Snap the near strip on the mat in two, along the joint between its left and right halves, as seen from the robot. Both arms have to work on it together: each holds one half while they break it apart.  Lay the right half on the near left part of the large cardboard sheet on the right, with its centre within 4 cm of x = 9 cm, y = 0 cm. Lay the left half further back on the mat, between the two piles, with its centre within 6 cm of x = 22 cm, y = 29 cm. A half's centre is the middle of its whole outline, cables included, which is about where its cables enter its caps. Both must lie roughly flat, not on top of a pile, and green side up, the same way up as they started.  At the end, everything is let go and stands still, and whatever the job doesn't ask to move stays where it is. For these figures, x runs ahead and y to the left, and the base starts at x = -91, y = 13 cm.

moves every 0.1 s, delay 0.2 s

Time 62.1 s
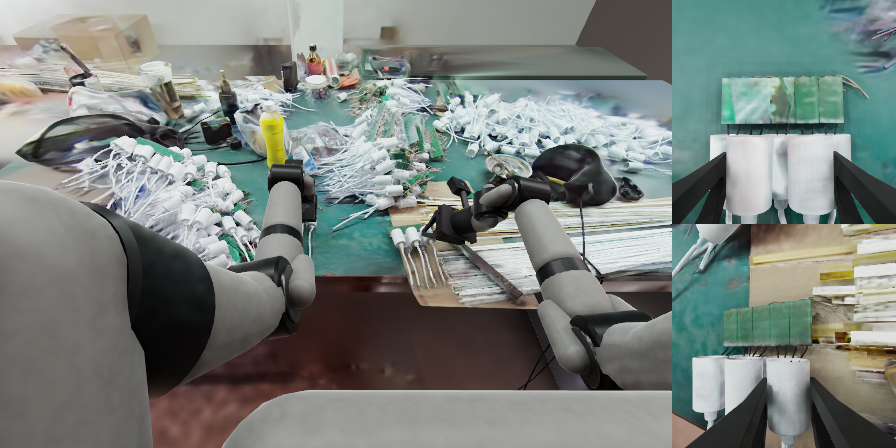C545 R554646385452578540587548511026e577588287 L475648404501584554600500499062e480581300

R500498500
R499498500
R499497501
R503493498 L501494496
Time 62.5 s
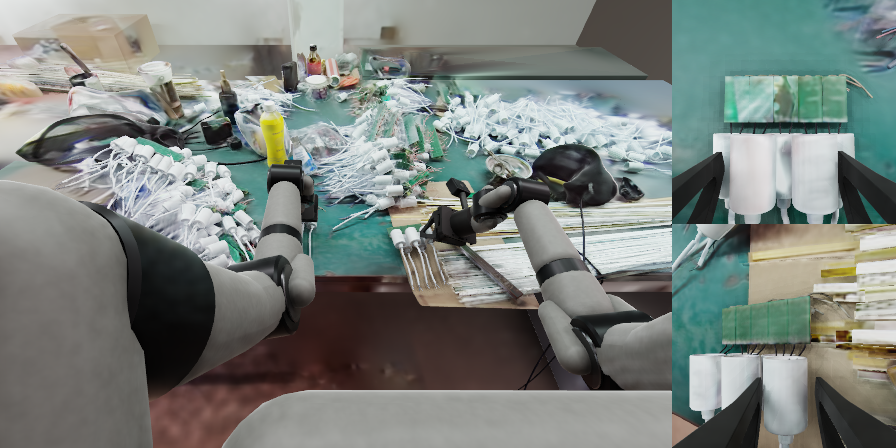C545 R554647384452578540587547512034e577589287 L475648404500584554600500499070e480581300

R506489495 L501489493
R511482493 L499484488
R516480490 L498481485
R517479489500501500517 L498480484499500500506
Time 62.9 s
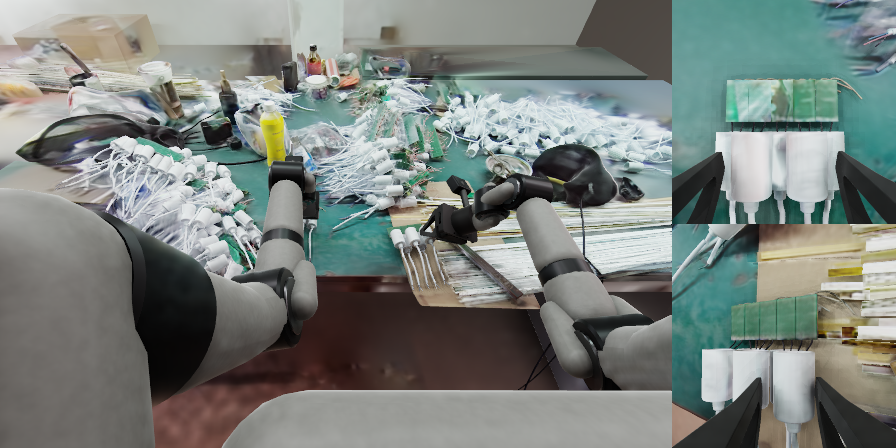C545 R555643383452578539587548512034e578589286 L476644403500583555600501499070e480584297

R515480489500500500517 L499479484499500500506
R514483490500500500540 L499482486500500499517
R512485492500500500540 L499485489500501499514
R508490494500501499527e511496495 L499492491499501500508
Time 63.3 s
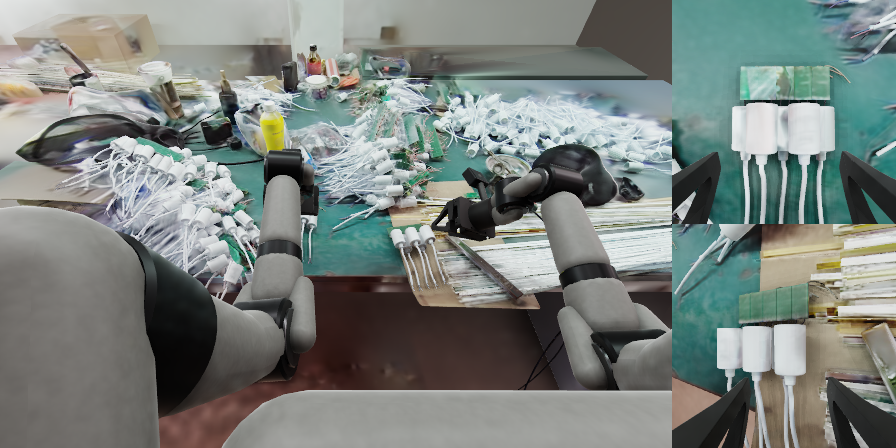C545 R561635379451578539587548512063e582590283 L475634397499583555600501500081e479590292

R506493496500501499508e511495496 L500494494
R505497499 L501496497
R501498500 L500498499
R499498500
